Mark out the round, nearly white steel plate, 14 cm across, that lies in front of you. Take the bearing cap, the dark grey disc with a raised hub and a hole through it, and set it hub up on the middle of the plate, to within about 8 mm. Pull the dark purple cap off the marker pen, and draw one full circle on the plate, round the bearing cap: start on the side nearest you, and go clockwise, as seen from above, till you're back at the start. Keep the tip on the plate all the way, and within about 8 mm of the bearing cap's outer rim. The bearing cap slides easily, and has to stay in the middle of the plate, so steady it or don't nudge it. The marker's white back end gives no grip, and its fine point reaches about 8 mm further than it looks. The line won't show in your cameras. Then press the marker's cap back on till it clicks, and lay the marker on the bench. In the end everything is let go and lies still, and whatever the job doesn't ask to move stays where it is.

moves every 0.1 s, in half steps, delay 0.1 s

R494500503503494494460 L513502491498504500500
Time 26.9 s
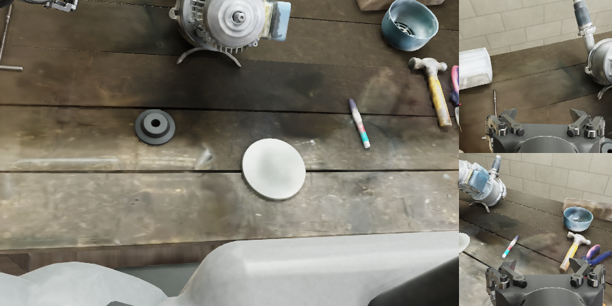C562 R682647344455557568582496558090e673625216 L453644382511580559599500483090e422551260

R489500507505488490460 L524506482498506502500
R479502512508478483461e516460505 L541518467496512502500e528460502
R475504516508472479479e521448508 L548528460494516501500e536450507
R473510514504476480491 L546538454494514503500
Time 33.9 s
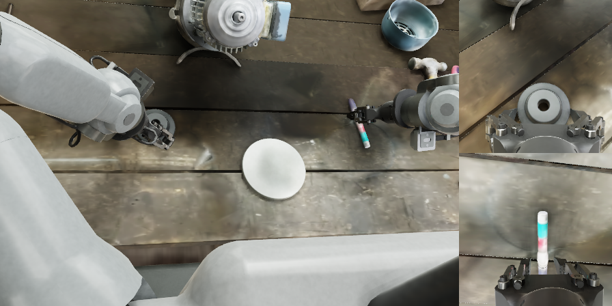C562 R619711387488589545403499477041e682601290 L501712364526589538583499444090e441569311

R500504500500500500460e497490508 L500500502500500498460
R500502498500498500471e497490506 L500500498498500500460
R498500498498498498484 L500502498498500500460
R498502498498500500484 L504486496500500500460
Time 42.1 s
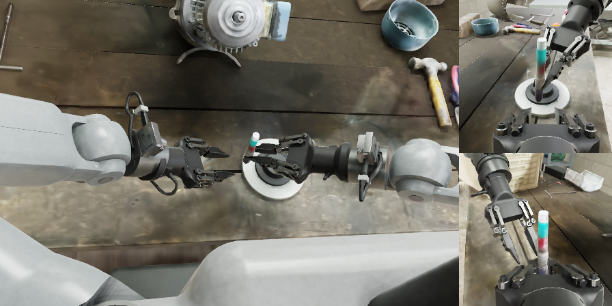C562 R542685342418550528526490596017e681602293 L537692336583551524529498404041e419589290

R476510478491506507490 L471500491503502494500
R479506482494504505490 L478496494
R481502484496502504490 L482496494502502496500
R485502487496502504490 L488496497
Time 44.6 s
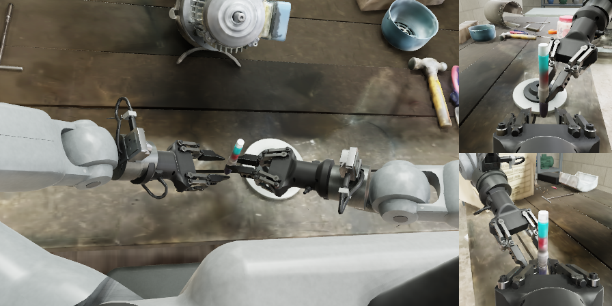C562 R535687338417546530534500594017e678606299 L537694335585547523527498404041e419591291

L512508503
L508504503
L504502502498500500460
L502502500498500500460
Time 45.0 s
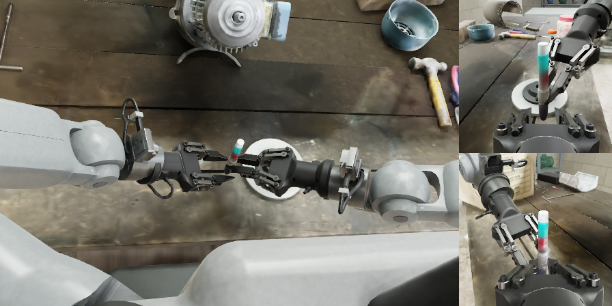C562 R535687338417546530534500594017e678606299 L540695336585547522527498404035e421592293

L500502498500500500472
L500502500500500500486
L502502500500500500486
L500502500500500500486
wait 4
R500494500
R500488500
R500478500
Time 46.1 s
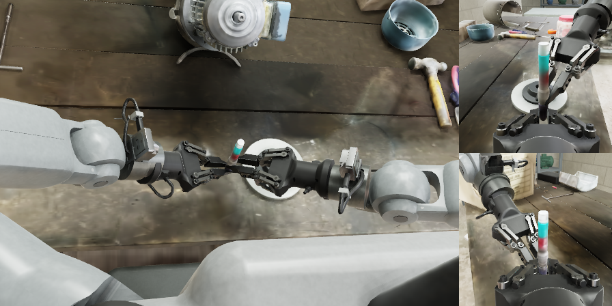C562 R536687338417547530534499594017e678606299 L540695336585547522526497404014e421593294

R498468500
R496456502 L498504502
R494446501 L494508501
R490438503504498504490 L490512501
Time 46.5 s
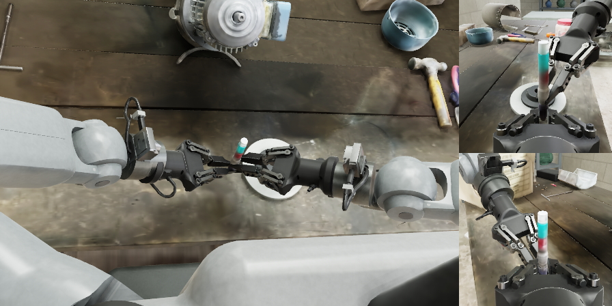C562 R536684338418548530534500594017e679605296 L540694336586547522526497403014e421593294

R498458502
R522474506502502504490
R540486503501502506490
R566504506499504508490
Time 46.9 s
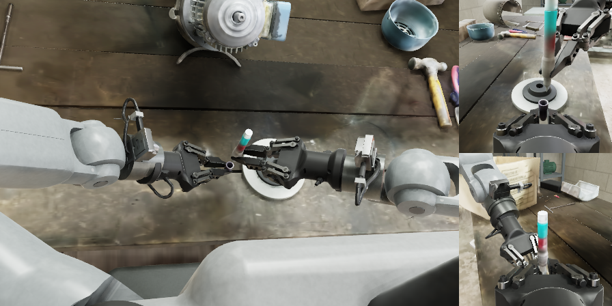C562 R536675336415545529532500595017e682602291 L540695336585548522526497404014e421593294

R580510507499504510490
R578518509499506506490
R574528506499506506490
R574534502497504508490
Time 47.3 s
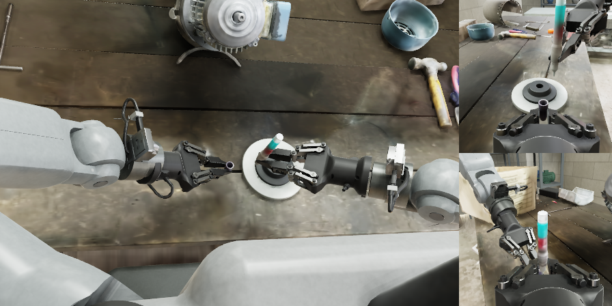C562 R548675336412537529532502595017e687600277 L540695336585547522526497404014e421593294

R570540504495506506490
R562546503497506506490
R554550499497502506490
R552554499498502504490
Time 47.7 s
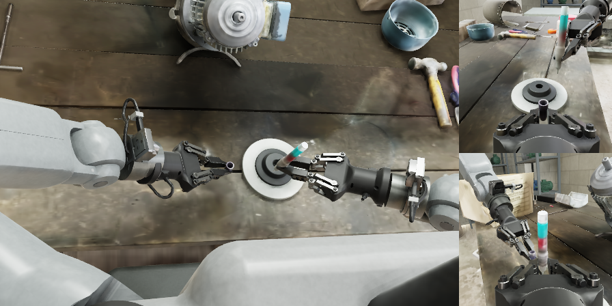C562 R560681336410531530533505594017e688599271 L540695336585547522526497404014e421593294

R532536501
R518536498498502502490
R512532499
R514538499
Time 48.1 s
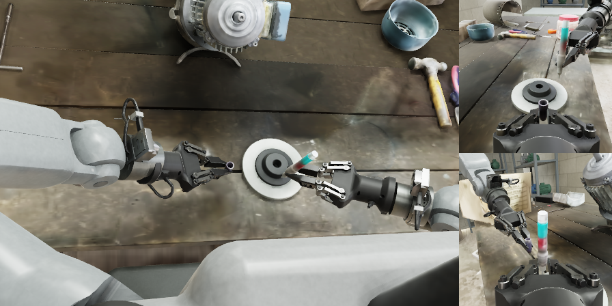C562 R565688336409528531534507594017e687600273 L540695336585547522526497404014e421593294

R510530501
R508524501498500500490
R506522499
R506520499
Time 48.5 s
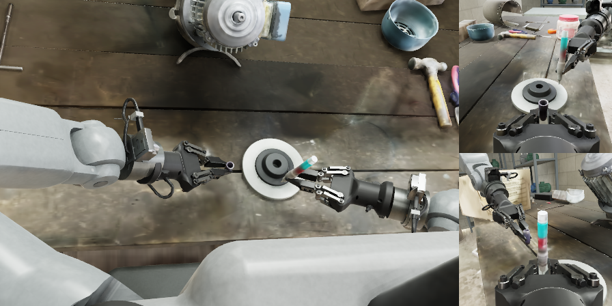C562 R567692336409528530534508594017e687601277 L540695336585547522526497404014e421593294

R506518501
R508518501500500500490
R508518501
R506514501
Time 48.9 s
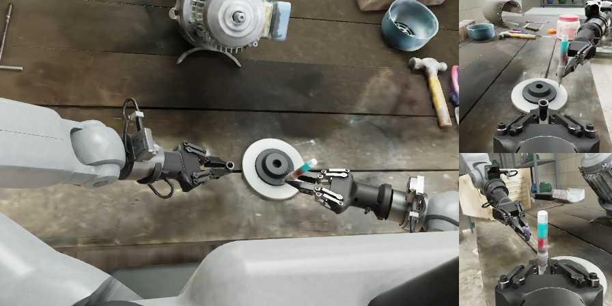C562 R567694335409528530533508594017e686602279 L540695336585547522526497404014e421593294

R504508500
R504506502
R504504502
R504504502
R504504502
R502504502
hold
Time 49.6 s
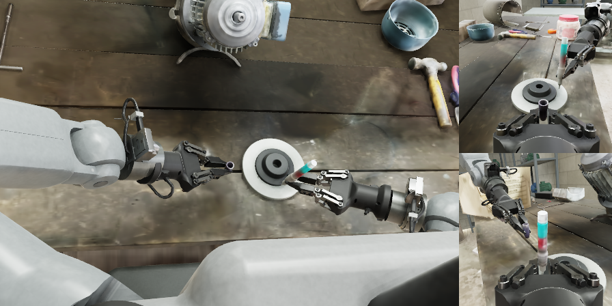C562 R568695335409528530534508594017e686602279 L540695336585547522526497404014e421593294

hold
hold
R502506498
R502510498
R500512498
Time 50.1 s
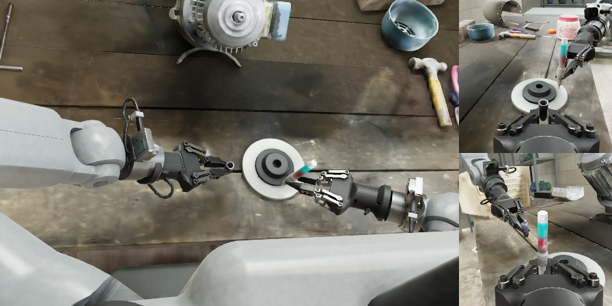C562 R568696336409528530534508594017e686603280 L540695336585547522526497404014e421593294

R498512498
R498512498
R500512498
R500508498
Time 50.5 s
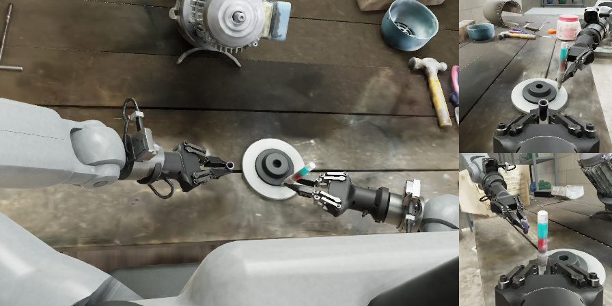C562 R568698336409528531534508594017e685603282 L540695336585547522526497404014e421593294

R500508498
R502508498
R502506496
R504506496
R502508496
R502506496
R502506496
R502506498
R502506498
R502506498
R502506498
R502506498
R487504491504500498490
R469502483510500499490
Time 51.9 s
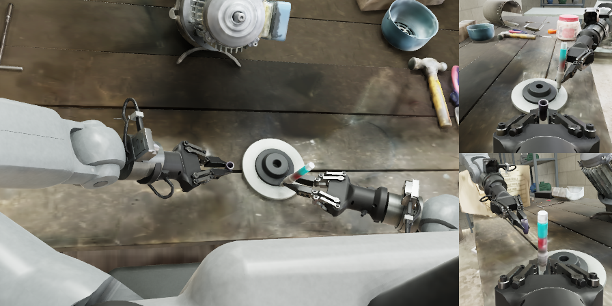C562 R567698336409527531534505594017e685604283 L540695336585547522526497404014e421593294

R459502486510498497490
R459502492510498495490
R461500505513498493490
R465500511513498493490
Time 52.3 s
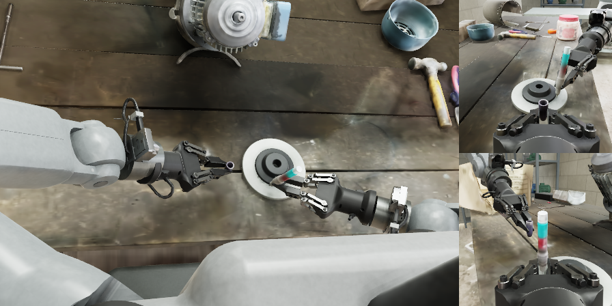C562 R560698335410527534534495594017e683606287 L540695336585547522526497404014e421593294

R468498517513500491490
R470498521511500489490
R476496526509500489490
R479496530509500489490e495508508
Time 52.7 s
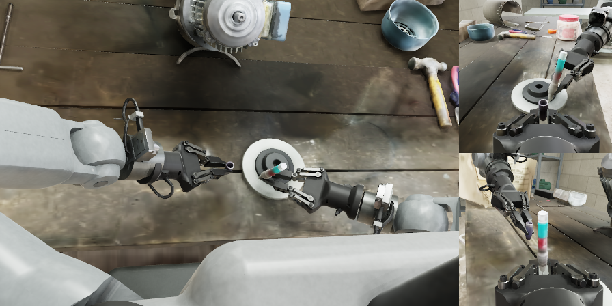C562 R554698339412531536533486593017e682607290 L540695336585547522526497404014e421593294

R485496535509502489490e497506506
R489496535507504491490
R493494536503502490490
R497494540501502488490
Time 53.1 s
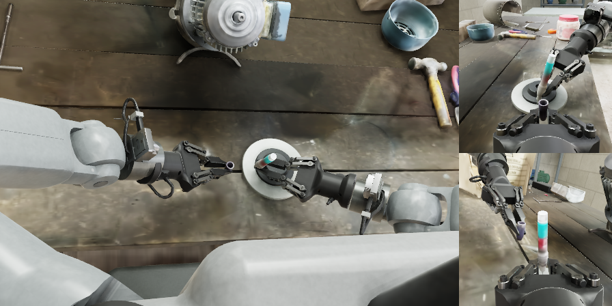C562 R552698345415537538533479592017e681608292 L540695336585547522526497404014e421593294

R504494545499504488490
R506494543499504490490
R512494541497504490490
R517494540495504492490
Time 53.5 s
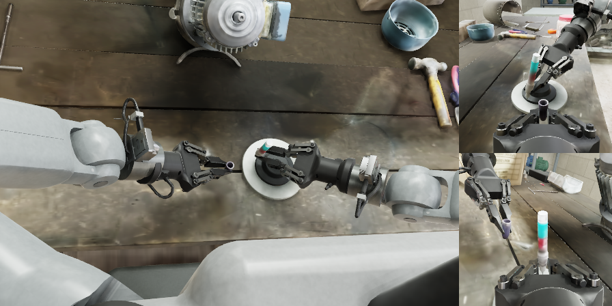C562 R553698352419545539533479592017e681606292 L540695336585547522526497404014e421593294

R525494540493504491490
R531494541491504493490
R535496539490504495490
R537496533490504495490
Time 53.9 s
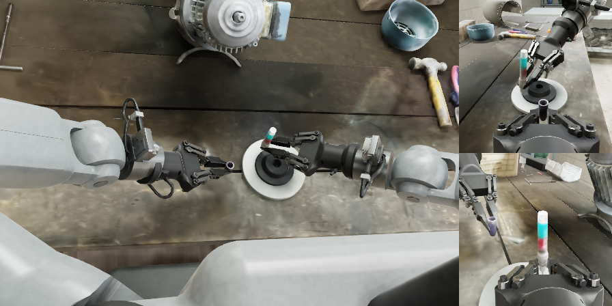C562 R557699356422551536533484593017e682605292 L540695336585547522526497404014e421593294

R540498526488504497490
R542498522486504499490
R545500516486504501490
R545502512486504501490
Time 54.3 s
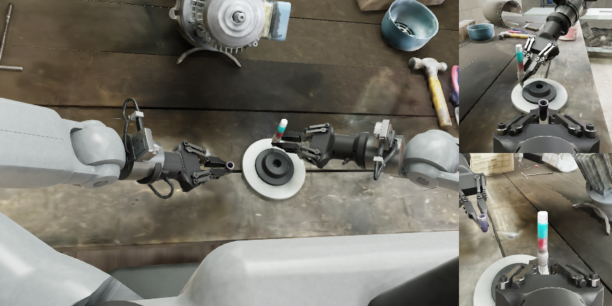C562 R563699359422555531533493594017e683603289 L540695336585547522526497404014e421593294

R544502504486502503490
R542504498486502503490
R541506492488504505490
R537506487487504507490
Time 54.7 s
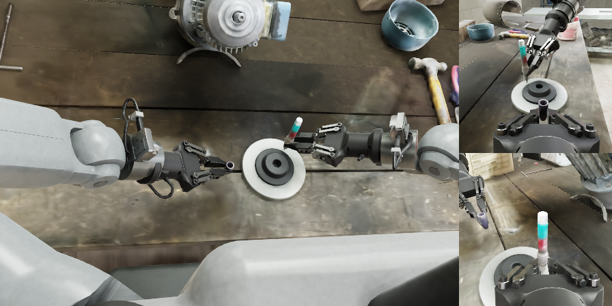C562 R570699358421555526533504594017e684602285 L540695336585547522526497404014e421593294

R532508479487502509490
R529508472489502509490
R525508468489502511490
R521510464491502511490
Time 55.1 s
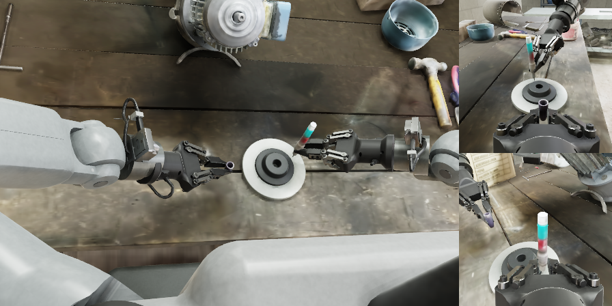C562 R575699354417551522534514593017e685601282 L540695336585547522526497404014e421593294

R515510463493502509490
R510510459495502510490
R504510454497502512490
R500510452497502512490
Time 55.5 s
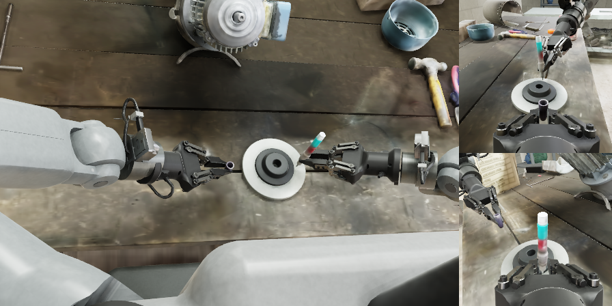C562 R577699348413545523534518592017e686601279 L540695336585547522526497404014e421593294

R494510453499502510490
R490510453501500508490
R482510452503500508490
R480508456505500506490
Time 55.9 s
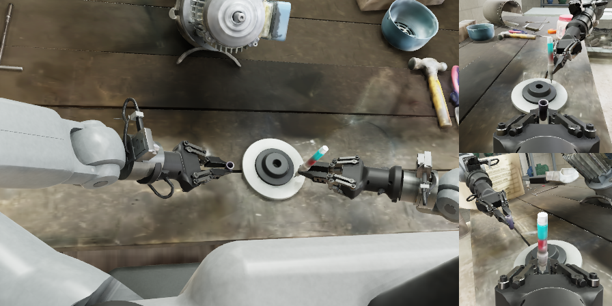C562 R575699342410536526534518592017e686601277 L540695336585547522526497404014e421593294

R474508458505498506490
R467508461508498505490
R463506467510498503490
R463506469510498503490
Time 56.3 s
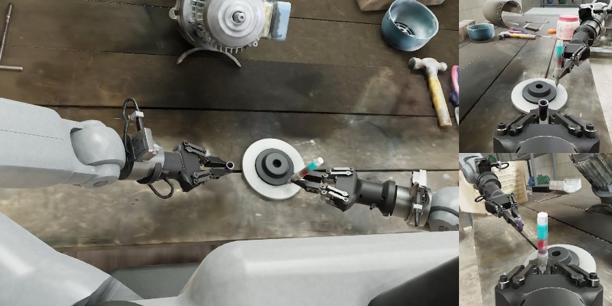C562 R571698337409531529534512593017e686603279 L540695336585547522526497404014e421593294

R462506477512498501490
R461504483512498499490
R475488486506498499490
R489472489
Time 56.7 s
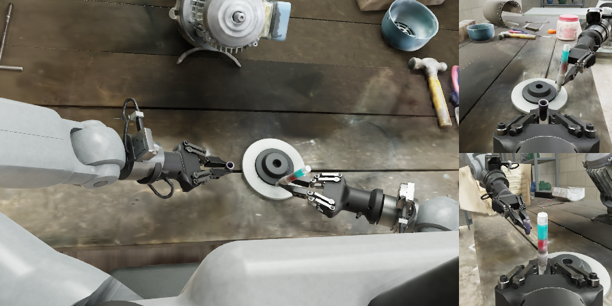C562 R565698335409528531534504594017e685604281 L540695336585547522526497404014e421593294

R484432501500500498490
R469392513502502496490
R438380521505502494490
R418394525505500490490
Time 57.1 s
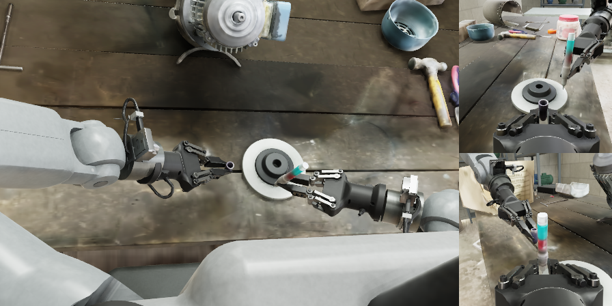C562 R561689333411535530534505594017e687601275 L540695336585547522526497404014e421593294

R412420518505498492490
R421442513506498497490
R435464506502496496490
R446468503502496498490
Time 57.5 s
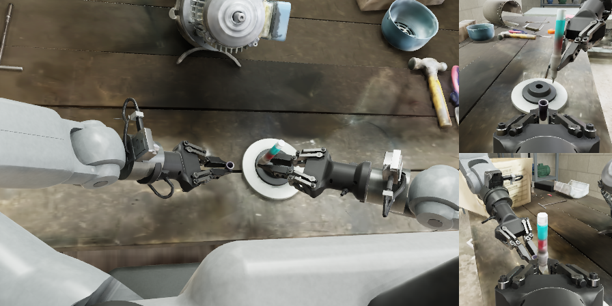C562 R548680336415543531535502594017e686601278 L540695336585547522526497404014e421593294

R455468506504498500490
R462476503502498500490
R468480503
R472482504504498500490
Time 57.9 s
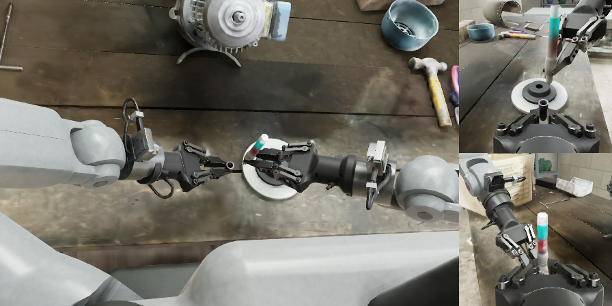C562 R541678337416546531535501594017e684602286 L540695336585547522526497404014e421593294

R476484502
R474482500
R478484502502498502490
R478484502
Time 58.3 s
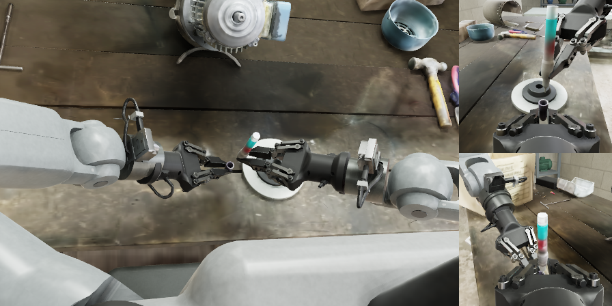C562 R538678337417547531535500594017e682603291 L540695336585547522526497404014e421593294

R480484504502498500490
R486484503
R490482503e500506498
R492482501
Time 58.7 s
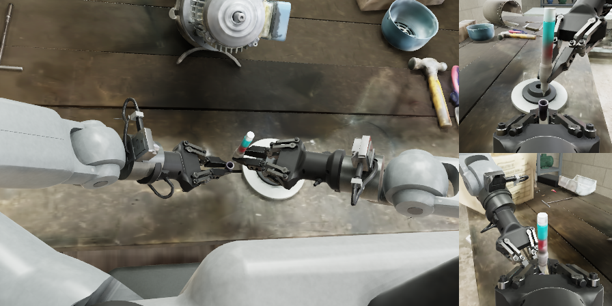C562 R536678338418548530534499594017e681604293 L540695336585547522526497404014e421593294

R494486499
R494486499
R496490502
R498494500
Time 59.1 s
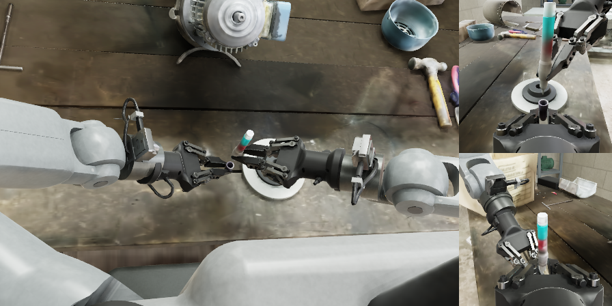C562 R536677338417547530534499594017e681604292 L540695336585547522526497404014e421593294

R498496500
hold
hold
hold
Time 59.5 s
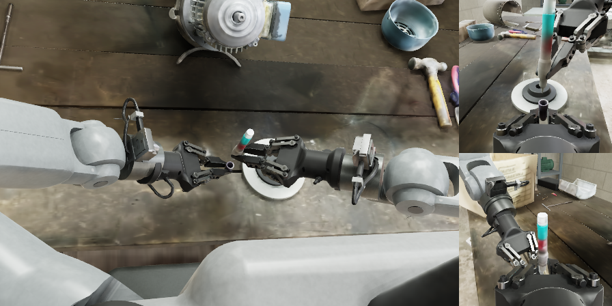C562 R536676338417547530534499594017e681604292 L540695336585547522526497404014e421593294

R498502500496500496490
R498506500495500490490
R496502502497500490490
R494500499499498492490
R496504500
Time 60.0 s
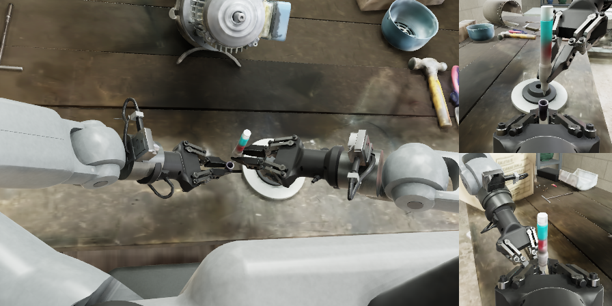C562 R536678337421554529534500594017e680604294 L540695336585547522526497404014e421593294

R496502502
R498506504
R500510504
R502512502
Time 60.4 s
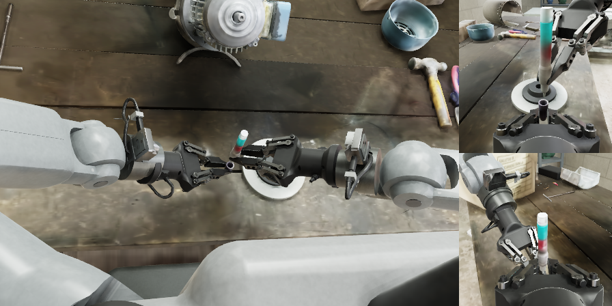C562 R535679338420553528533500594017e680604296 L540695336585547522526497404014e421593294

R502510500
R502512500
R502514502
R502522502
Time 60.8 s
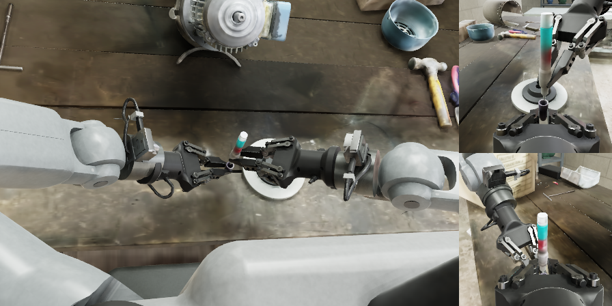C562 R535680338420553528533500594017e680605296 L540695336585547522526497404014e421593294

R500526500
R500532498
R500536498
R500540498
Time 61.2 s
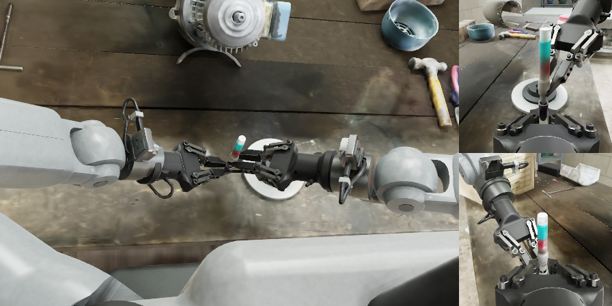C562 R536684338420553529534499594017e679606297 L540695336585547522526497404014e421593294

R500542498
R500536498
R502534498 L504496500
R506530497 L508492499
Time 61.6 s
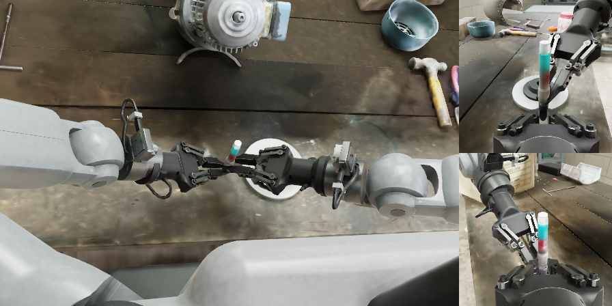C562 R534689338420552529533499594017e677608300 L538696336584549522527497404014e421593294

R508526497496502496490 L508490499
R508520497496502496490 L508490499
R508520495496500496490 L508490499
R508510495496500496490 L508490497
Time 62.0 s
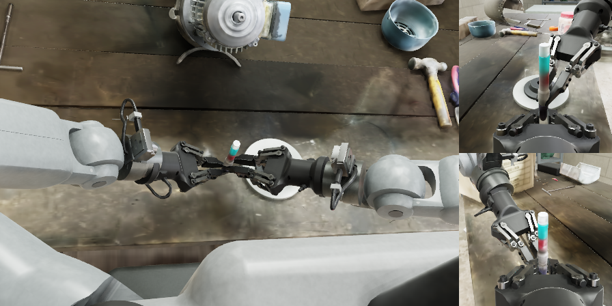C562 R534689338420552529534499594017e677608300 L538697336584549523527497404014e421593294

R508500495497500494490 L508490497
R506494497 L506492499
R504490498 L504494500
R502490498
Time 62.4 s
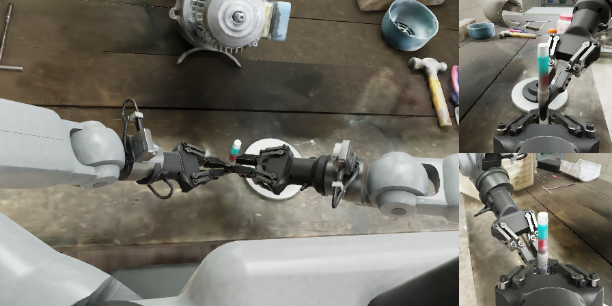C562 R535688338421554529534499594017e678608299 L539695336585547522527497404014e421593294

R500490498
R498494498 L498504500
R498496498 L496506502
R498496498 L496506500
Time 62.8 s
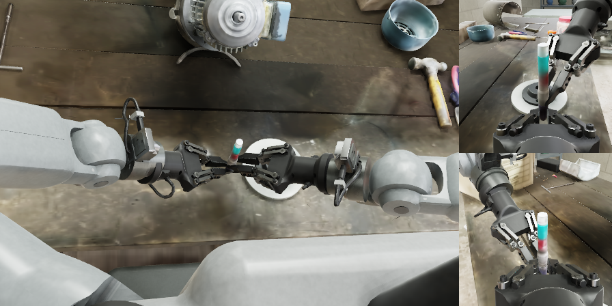C562 R536687338421555529534500594017e678607299 L540694336586547522526498403014e421593294

R498496498 L496506502
R496496500 L496506502
R496496500 L496506502
R496496500 L496504502
R496496500 L496504502
R496498498 L496504502
R498498498 L496504502
R498498500 L496504502
L498504502
L498504502
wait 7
L498502500500498500527
L498502500500498500527
L498502500500500500522
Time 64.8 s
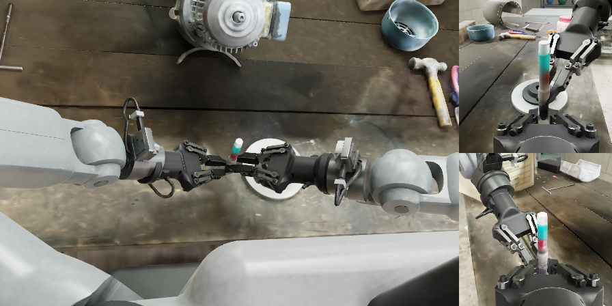C562 R534686337420553528533500594017e678607299 L540695336585547523527498404034e421593294

R510512505 L502498498500500500506
R510510505
R508508505 L502496498
R506506503
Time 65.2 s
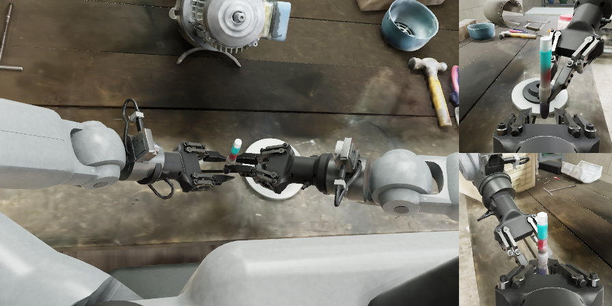C562 R535686337421554528533500594017e678607299 L540695336585548523527497404040e421593293

R504504500 L486488497
L474478494
R506500503 L465460491
R511498507 L461444489
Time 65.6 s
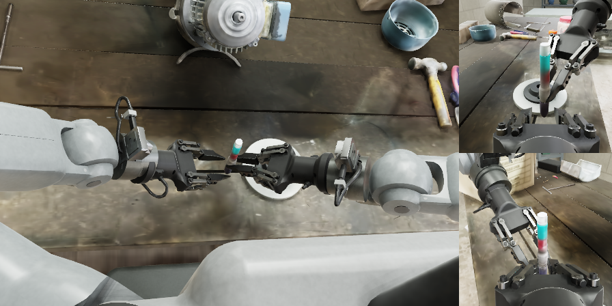C562 R536687337421554528534500594017e678607299 L536692335585547523527497404040e418591289

R511498507 L473454492
R517496514504496496490 L478452494
R523494514505492490490 L477440490
R523492518505496492490 L482446496
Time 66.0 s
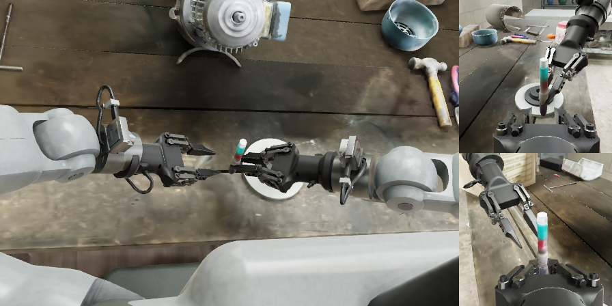C562 R539687338422557526530498595017e680605296 L529680333585548522527497404040e413587275

R528486527509490487490 L490458497
R542490528512482477490 L488462495
R549484542516480473490 L494474497
R549486540516480473490 L500490500
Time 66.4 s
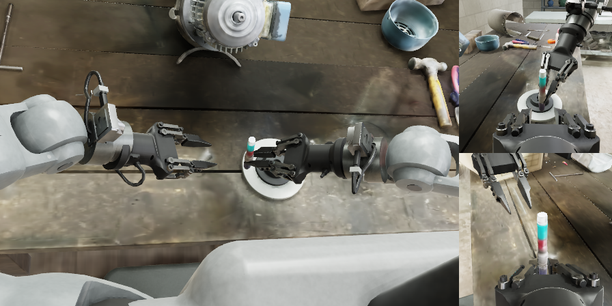C562 R545687341427565522520490597017e681602294 L527674333585547523527498404040e411586267

R547486540516482473490
R547488538514480473490
R545488538514480473490
R545490538516480473490
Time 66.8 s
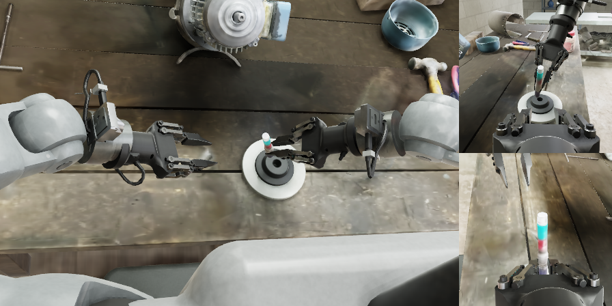C562 R556686347439577518502479598017e681598294 L527673333585547523527498404040e410586266

R543492534514478475490
R545496532512478473490
R545500534515480471490
R543500532514478473490
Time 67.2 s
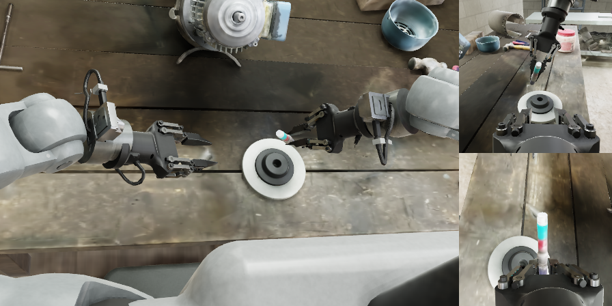C562 R566686353453586518483471594017e680595296 L527673333585547523527498404040e410585266

R544500530512478473490
R545502532512480473490e484466523
R544502530512478473490e484464525
R546504530515478471490
